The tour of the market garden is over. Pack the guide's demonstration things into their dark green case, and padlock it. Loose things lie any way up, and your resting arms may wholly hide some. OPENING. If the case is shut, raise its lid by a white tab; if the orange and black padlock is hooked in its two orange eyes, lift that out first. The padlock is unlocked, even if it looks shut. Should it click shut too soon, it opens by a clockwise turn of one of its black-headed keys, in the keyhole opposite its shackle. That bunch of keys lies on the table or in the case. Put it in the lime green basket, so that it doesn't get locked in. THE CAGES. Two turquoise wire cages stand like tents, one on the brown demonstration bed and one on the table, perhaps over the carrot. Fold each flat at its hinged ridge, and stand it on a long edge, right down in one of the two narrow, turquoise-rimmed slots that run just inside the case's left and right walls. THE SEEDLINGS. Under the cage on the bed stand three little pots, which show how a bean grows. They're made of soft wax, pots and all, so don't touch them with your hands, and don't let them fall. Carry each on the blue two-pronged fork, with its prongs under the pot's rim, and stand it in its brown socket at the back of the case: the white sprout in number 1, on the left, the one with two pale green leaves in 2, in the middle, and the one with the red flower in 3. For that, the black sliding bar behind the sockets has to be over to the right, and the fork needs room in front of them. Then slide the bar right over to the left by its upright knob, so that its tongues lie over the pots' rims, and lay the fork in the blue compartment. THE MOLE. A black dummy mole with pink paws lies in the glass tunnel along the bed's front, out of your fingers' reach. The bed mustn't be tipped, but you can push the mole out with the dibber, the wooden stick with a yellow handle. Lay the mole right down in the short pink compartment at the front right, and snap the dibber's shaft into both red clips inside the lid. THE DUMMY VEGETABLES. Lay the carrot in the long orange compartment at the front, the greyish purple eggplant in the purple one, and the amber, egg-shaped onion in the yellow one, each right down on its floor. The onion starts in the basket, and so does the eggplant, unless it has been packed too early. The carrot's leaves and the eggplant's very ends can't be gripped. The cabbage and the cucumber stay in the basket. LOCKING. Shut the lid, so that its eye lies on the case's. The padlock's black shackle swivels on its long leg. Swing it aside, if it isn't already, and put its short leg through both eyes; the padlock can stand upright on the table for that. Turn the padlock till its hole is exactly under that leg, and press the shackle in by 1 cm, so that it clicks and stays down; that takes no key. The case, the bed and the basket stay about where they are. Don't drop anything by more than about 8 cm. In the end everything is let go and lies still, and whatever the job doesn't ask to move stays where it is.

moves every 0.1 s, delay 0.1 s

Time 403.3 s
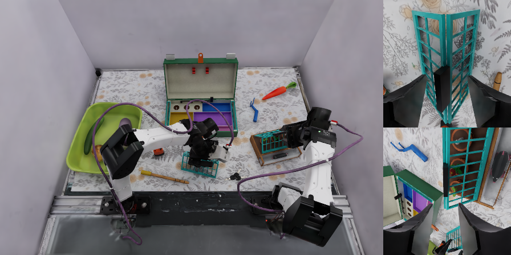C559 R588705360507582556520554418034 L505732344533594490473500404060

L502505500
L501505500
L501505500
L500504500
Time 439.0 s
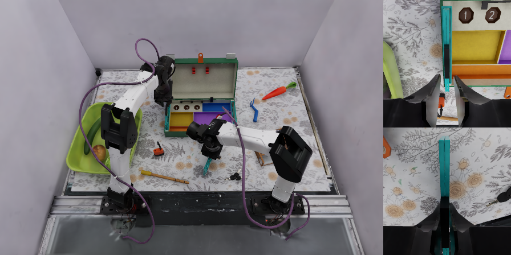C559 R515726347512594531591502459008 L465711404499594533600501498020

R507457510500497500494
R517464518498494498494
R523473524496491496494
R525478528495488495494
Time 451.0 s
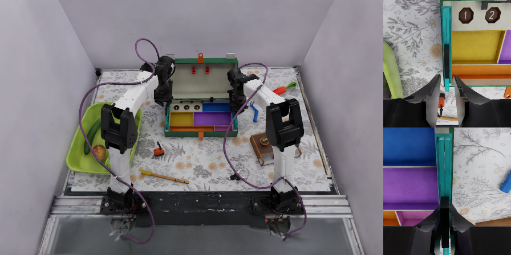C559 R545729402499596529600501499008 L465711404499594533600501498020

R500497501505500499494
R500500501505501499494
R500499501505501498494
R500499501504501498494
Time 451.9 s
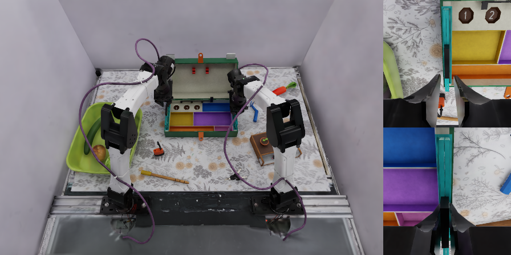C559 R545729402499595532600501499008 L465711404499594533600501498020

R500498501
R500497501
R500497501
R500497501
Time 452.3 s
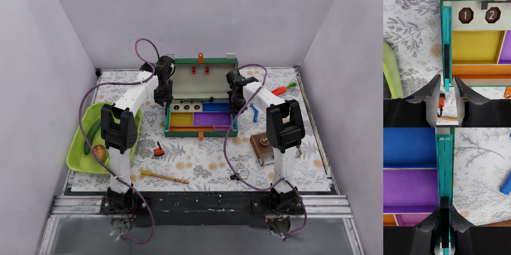C559 R545730402501594533600499499008 L465711404499594533600501498020

R500497501
R500497501
R501497501501500501514
R500497501501500501514
R500497501501500500513
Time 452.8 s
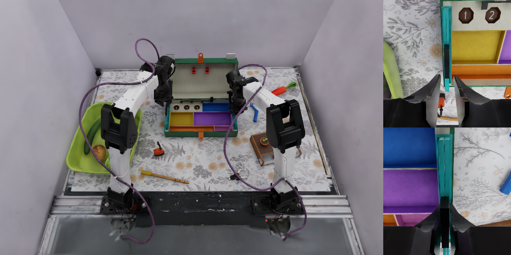C559 R545730402501594534600499499013 L465711404499594533600501498020

R499497500
R500497499
R499498499
R499498499
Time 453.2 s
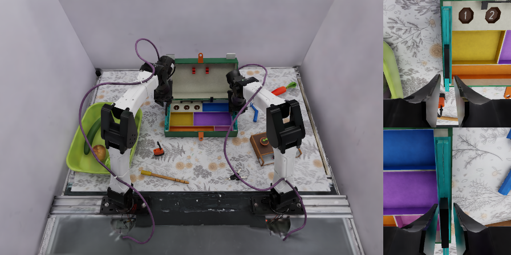C559 R546729403502594535600499498020 L465711404499594533600501498020

R499481497
R499463496
R499451495
R499447497
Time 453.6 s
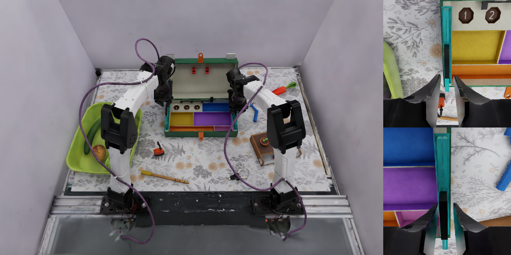C559 R546725402502594534600499498020 L465711404499594533600501498020

R500463494
R501482491496499500500
R512487500495503503507
R522480511495506507507
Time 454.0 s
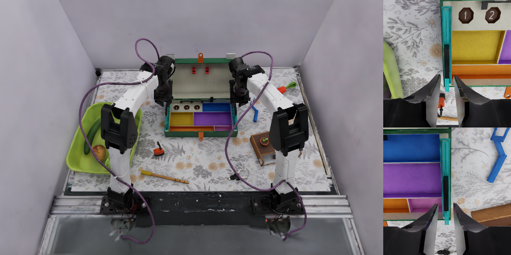C559 R545712403501593537600500498021 L465711404499594533600501498020

R529486521497509511506
R538502526497510513500
R538527521494510513500
R522533514493505510500
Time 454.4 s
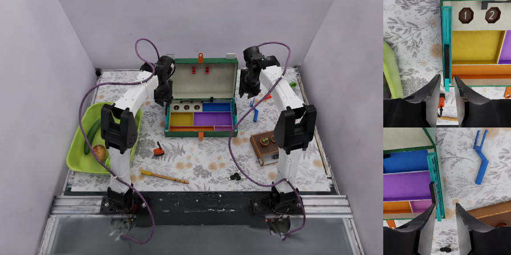C559 R556703409497591541599509488027 L465711404499594533600501498020

R517537517494504511500
R516539519496503511500
R520541521497505512500
R522539519497505510500
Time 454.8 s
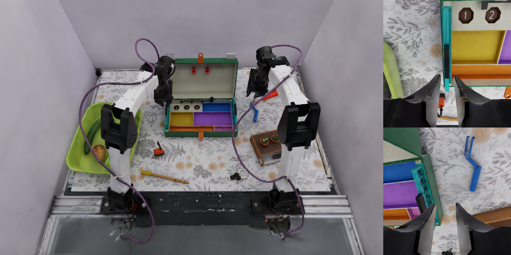C559 R563708413491591540597517481027 L465711404499594533600501498020

R517537516497504509500
R509535513498502508500
R504534510498500507500
R504534508497500506500
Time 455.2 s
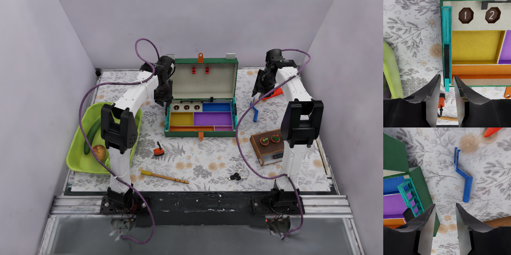C559 R570714416488590541594523476027 L465711404499594533600501498020

R505531508497500505500
R505530507497500505500
R504530505497500504500
R504530504496500504500
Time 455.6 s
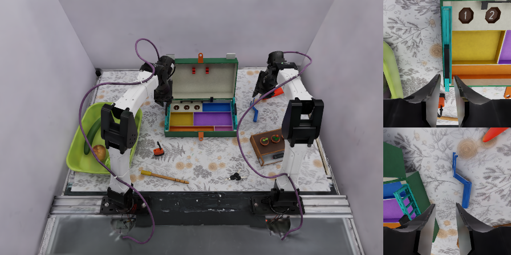C559 R571716418487590542593526475027 L465711404499594533600501498020

R504531504496500504500
R504528504496500504500
R503526502496500504500
R501524501496500504500
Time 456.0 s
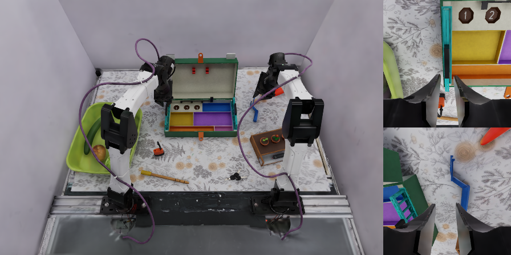C559 R573719419486589543593527474027 L465711404499594533600501498020

R500523501496499503500
R499522500496499503500
R500522501496499503500
R500520500496500503500
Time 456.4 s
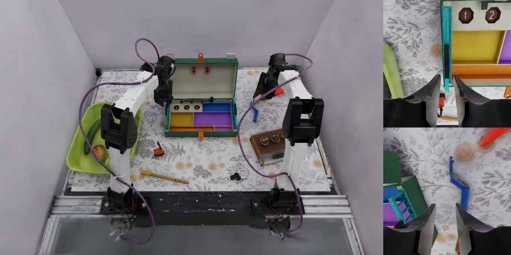C559 R573720419485589542593528474027 L465711404499594533600501498020

R500514499497500502500
R500505499
R499498501
R499496501
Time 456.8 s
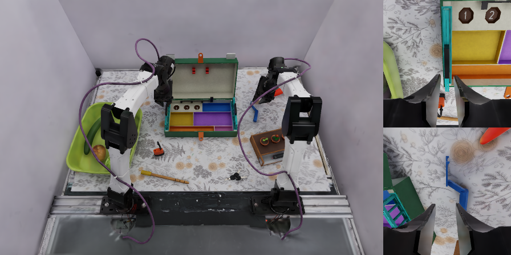C559 R573726419483591539592529473027 L465711404499594533600501498020

R500496501
R500497500
R500497500
R500497500
R500497500
R500497500
R500497500
R500497500
R499504503
R498512506502500499500
R497517508503501499500
R496522508
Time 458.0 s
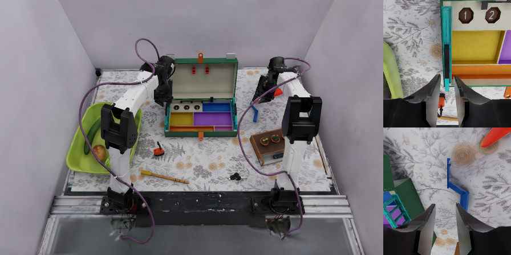C559 R573726420483590540592529474027 L465711404499594533600501498020

R497521508
R498517508502501499500
R498518506
R498521504
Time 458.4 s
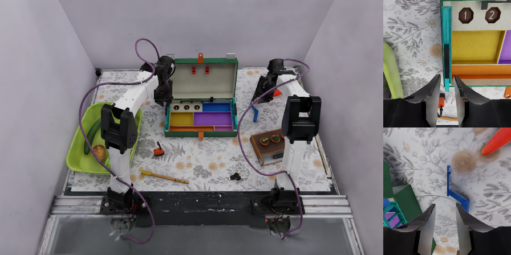C559 R573728422483588544592531474027 L465711404499594533600501498020

R497521504
R497522504499501499500
R497523503
R496521502
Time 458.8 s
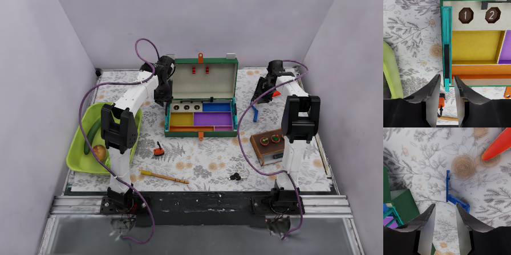C559 R573730423483588545591531474027 L465711404499594533600501498020

R496518501
R497516500
R497515499
R497515499
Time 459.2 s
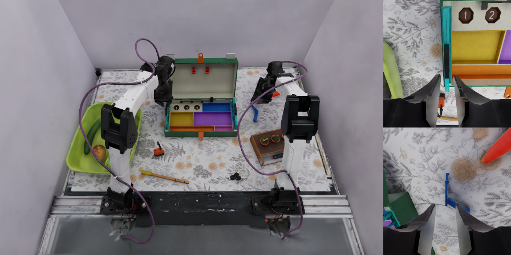C559 R573732424483587546591532473027 L465711404499594533600501498020

R497515498
R497513498
R497509498
R499503499
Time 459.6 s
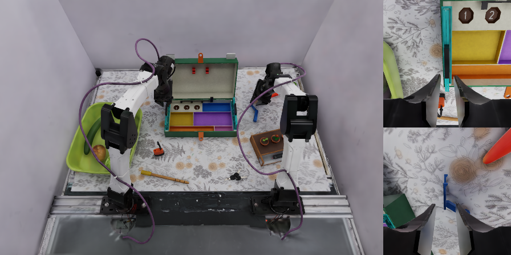C559 R572735423484588544591530473027 L465711404499594533600501498020

hold
R501498501
R501498500
R500498500
R500498500
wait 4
R500498501
R500498501501500500474
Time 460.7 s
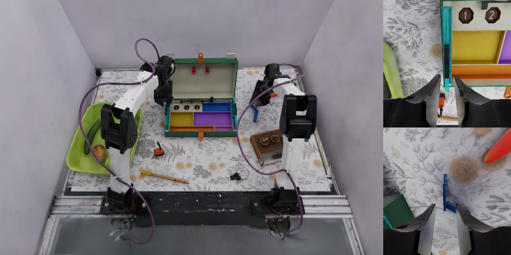C559 R572736423484589543592530473027 L465711404499594533600501498020

R500498501501500500474
R500498501501500500482
R500498500
R500498500
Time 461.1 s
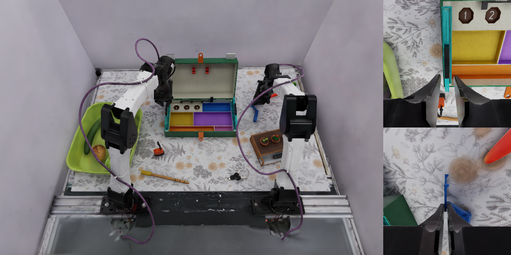C559 R572736423484589543591530473003 L465711404499594533600501498020

R500498500
R500498500
R501498500
R501498500
R500498500
R500498500
R500498500
hold
hold
hold
R500498500
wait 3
R500484500
R500469500
R498456494
R496444491
R489438476502498500499
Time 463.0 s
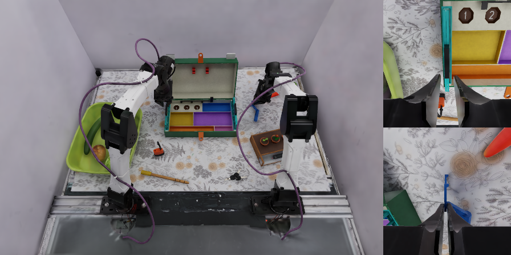C559 R572731422484589542591530472003 L465711404499594533600501498020

R483437463500496500499
R477440452499495500499
R475448443496495500499
R476467444494495500499
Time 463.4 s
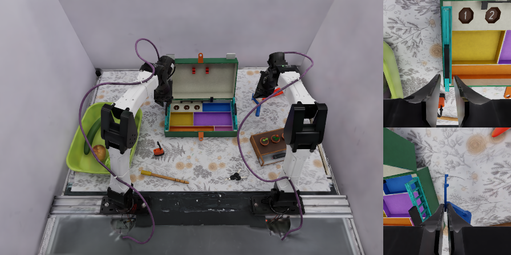C559 R567710413483586547592531477003 L465711404499594533600501498020

R477480449493496500499
R477490454492496500499
R483498467492498500499
R480502469493498500499
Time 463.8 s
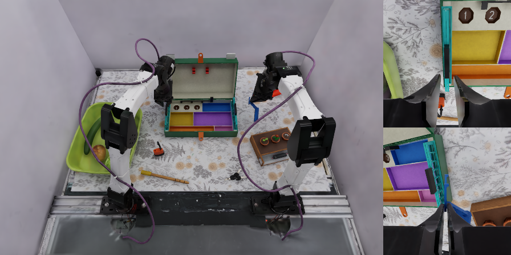C559 R559699399480587545594531484003 L465711404499594533600501498020

R477504469495498500499
R472506463495497500499
R476502472496498500499
R476501474497498500499
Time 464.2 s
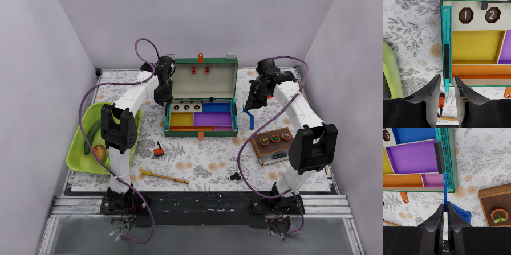C559 R552699389477588541595530488003 L465711404499594533600501498020

R476504475497499500499
R472509468496498500499
R476506475497498500499
R476503478498499500499
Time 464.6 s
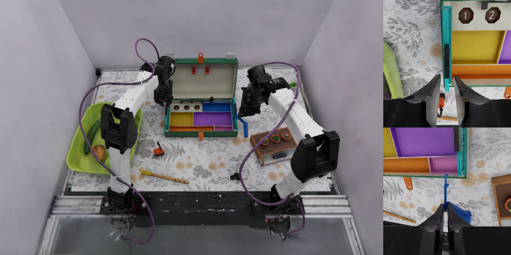C559 R543700380475589538595530493003 L465711404499594533600501498020

R475504479498499500499
R470508472498498500499
R475507478
R475512483499499500499
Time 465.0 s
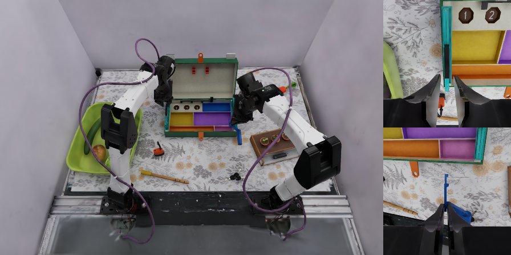C559 R535700371473590536596529498003 L465711404499594533600501498020

R474518489499500500499
R469527487499499499499
R474522491
R477527500500500500499
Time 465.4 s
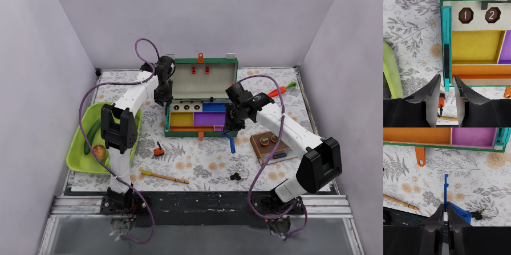C559 R527705364472590533596529503003 L465711404499594533600501498020

R480532509500501501499
R477544511499500500499
R480540509
R478541510499500499499
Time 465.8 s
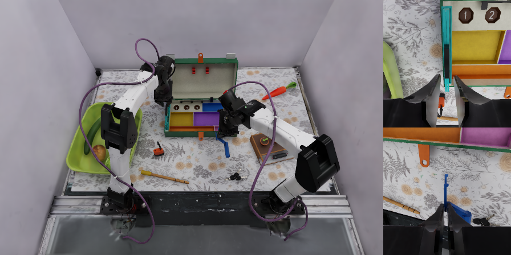C559 R522712363471590533595530505003 L465711404499594533600501498020

R480538511500500500499
R482533511
R487527509
R491519507
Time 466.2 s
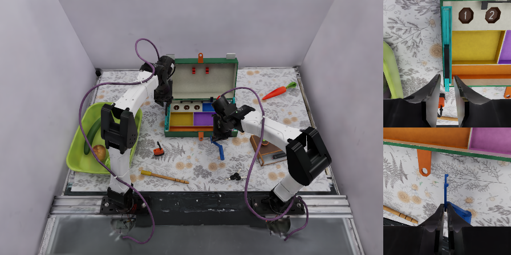C559 R518721365470590532595530507003 L465711404499594533600501498020

R492521506
R492527505499501499499
R494529503498501498499
R495529503497501498499
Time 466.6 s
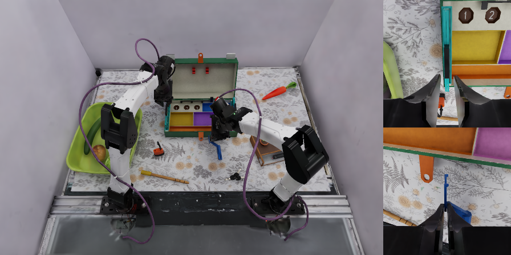C559 R516724366469589534595531508003 L465711404499594533600501498020

R496525504
R496523504
R497523503
R498523502498501498499
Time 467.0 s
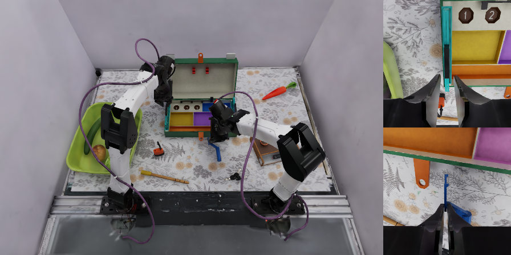C559 R515728366469589533595531508003 L465711404499594533600501498020

R498523502498501498499
R498523501498501498499
R498521501498501498499
R498518501498501498499
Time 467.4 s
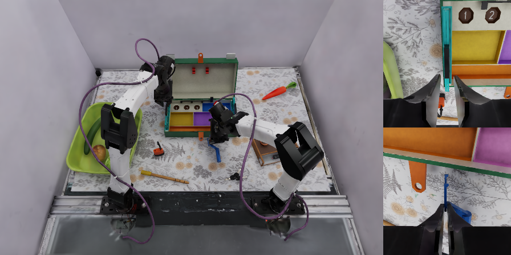C559 R515731366468589534595531508003 L465711404499594533600501498020

R498515501498501498499
R498514501497501498499
R499514500497501498499
R499512500497501498499
